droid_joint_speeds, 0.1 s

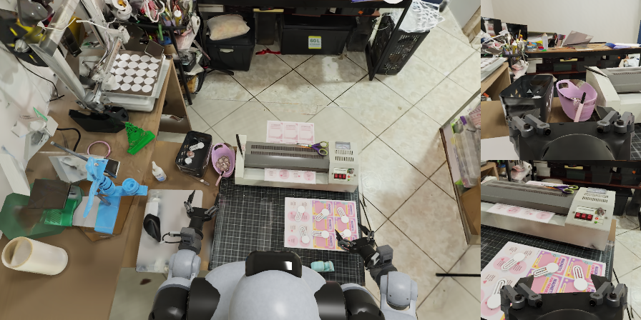R joints -117 73 70 136 23 -32 -38, 293 -324 108, 77 22 -59, 28 -96 0, 90. L joints 101 -78 -33 -129 -11 14 1, 416 205 121, 96 -15 -26, -15 -99 2, 90. Camera -16 42 1273, 45 3 -89, 2 -100 -2

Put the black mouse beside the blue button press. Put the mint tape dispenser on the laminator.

[-0.06, -0.07, 0.07, -0.06, 0.01, 0.12, -0.18, 0.00, 0.14, 0.01, -0.13, -0.12, -0.09, 0.06, 0.00, 0.00]
